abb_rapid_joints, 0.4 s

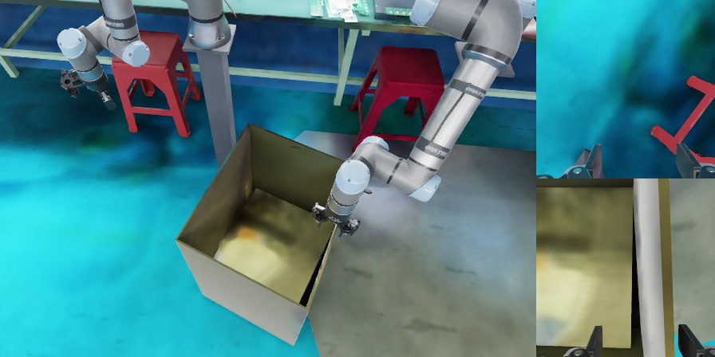R joints 61 -158 -73 -39 88 171, -583 1 549, 1 2 -100, -35 -94 -3, 67. L joints 55 -128 -136 -14 79 19, -196 834 629, 22 8 -97, 77 59 22, 67. Camera -1091 153 1555, 56 5 -83, 11 -99 1
T_ROB_R: MoveAbsJ [61.4,-157.8,-73.4,-38.6,88.4,171.3], vmax, fine, tool0;
T_ROB_R: g_MoveTo 66.5;
T_ROB_L: MoveAbsJ [55.4,-128.1,-136.0,-13.8,79.3,18.8], vmax, fine, tool0;
T_ROB_L: g_MoveTo 66.9;

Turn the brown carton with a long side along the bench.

T_ROB_R: MoveAbsJ [61.4,-157.9,-73.2,-38.5,88.4,171.2], vmax, fine, tool0;
T_ROB_R: g_MoveTo 63.4;
T_ROB_L: g_MoveTo 67.3;
